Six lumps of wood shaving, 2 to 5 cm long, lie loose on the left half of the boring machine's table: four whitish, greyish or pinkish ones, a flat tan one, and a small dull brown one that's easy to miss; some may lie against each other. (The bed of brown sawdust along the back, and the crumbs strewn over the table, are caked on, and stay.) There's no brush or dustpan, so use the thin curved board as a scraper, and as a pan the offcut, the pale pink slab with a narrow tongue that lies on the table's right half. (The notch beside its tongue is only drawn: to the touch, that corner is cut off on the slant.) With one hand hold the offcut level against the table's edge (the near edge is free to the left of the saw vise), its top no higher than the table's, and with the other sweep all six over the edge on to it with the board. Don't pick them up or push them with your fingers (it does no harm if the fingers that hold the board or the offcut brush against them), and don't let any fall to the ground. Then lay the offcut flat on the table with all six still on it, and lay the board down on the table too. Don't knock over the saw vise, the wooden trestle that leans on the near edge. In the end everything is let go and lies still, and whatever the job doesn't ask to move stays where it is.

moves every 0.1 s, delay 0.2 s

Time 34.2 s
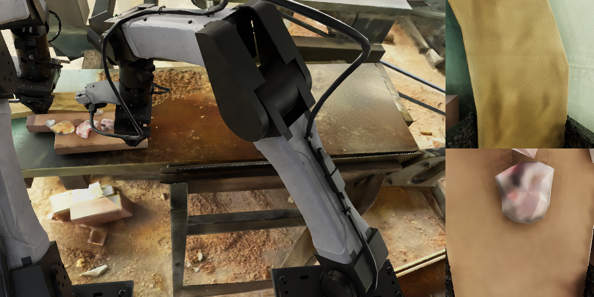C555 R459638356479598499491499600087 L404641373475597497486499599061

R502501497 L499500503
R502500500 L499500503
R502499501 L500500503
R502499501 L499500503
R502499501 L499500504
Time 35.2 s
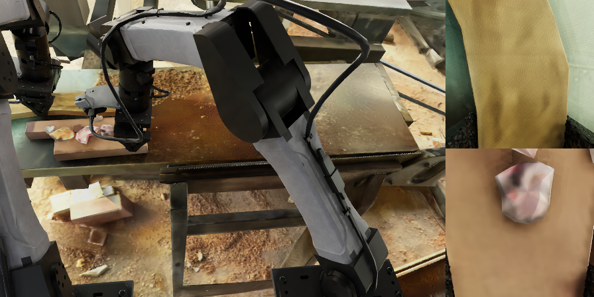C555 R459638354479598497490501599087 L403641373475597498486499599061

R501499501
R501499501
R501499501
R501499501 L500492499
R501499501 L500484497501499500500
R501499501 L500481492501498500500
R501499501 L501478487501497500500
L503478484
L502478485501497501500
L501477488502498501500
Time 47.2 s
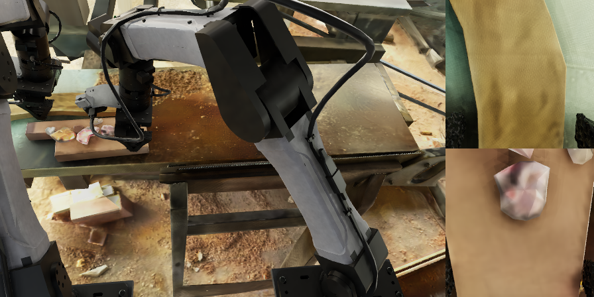C555 R459637355480598498490500599093 L403641374474597499487497599083

R504471498 L499467492
R514458494 L496453487497500499507
R522446491 L494440483497500499507
R525445490 L494435482498500500508
R526449492 L493438479498499499505
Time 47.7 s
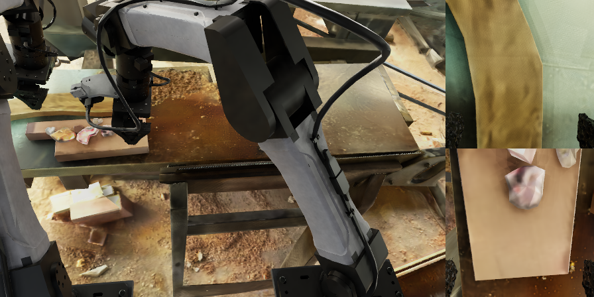C555 R461626353479598498490500600093 L402631376474596501488496599089

R518471494 L496459478496499499500
R511491495497498498500 L499479480495499498500
R505504496497497498500 L501492482494499498500
R503506497497497498500 L501494486496500498500
R501506499498497499500 L500494489497500499500
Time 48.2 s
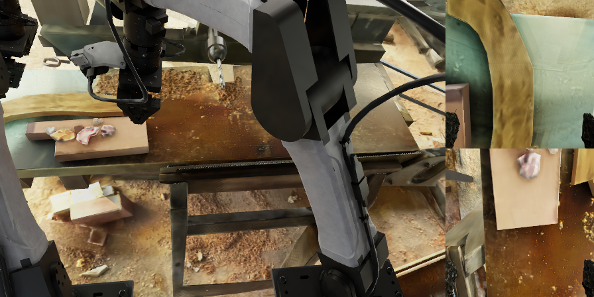C555 R467611352479598499492499600093 L400616374473596501487495599093

R500506500498498499500 L500495491
R500506501 L500495492
R499506501 L500495494
R499508500 L500495497
R499508499 L500496498
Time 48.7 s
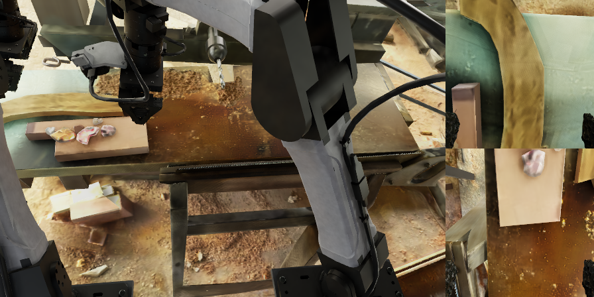C555 R468611352479598499490499599093 L400616372474597498487499599093

R499508499
R499506499
R499503499 L500503500
L500503500
L500503500
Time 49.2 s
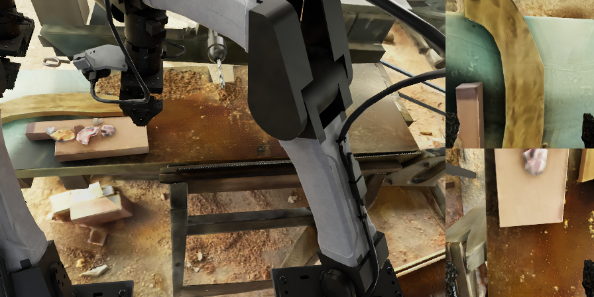C555 R467613352480598497489501599093 L400614371474596499487498599093

L501502500
L500503500
L500502500
L501502500
L500502500
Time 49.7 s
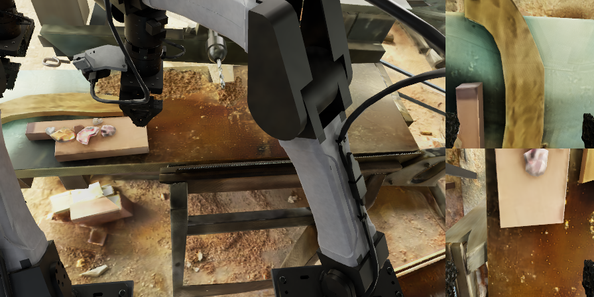C555 R467613352480598497489501599093 L400614371474596499487498599093

L500502500
L500502500
L501502500
L500502500
L500502500
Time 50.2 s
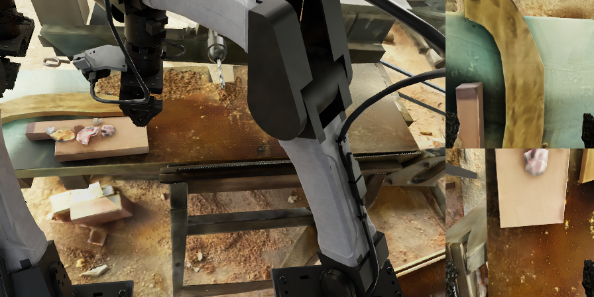C555 R467613352480598497489501599093 L400614371474596499487498599093

L500502500
L500502500
L501502500
hold
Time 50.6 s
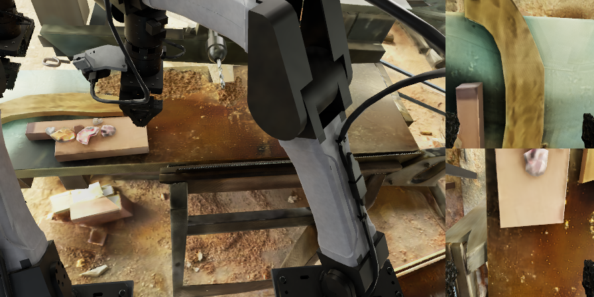C555 R467613352480598497489501599093 L400614371474596499487498599093

L500502500
done
